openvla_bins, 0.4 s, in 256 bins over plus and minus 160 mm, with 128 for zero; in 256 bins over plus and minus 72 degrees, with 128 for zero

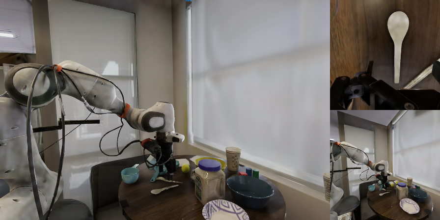R 2 310 755, 1 100 7, -47 -5 88, 86. Camera 427, -2 -100 -7

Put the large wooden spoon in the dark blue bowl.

125 152 128 128 127 128 106
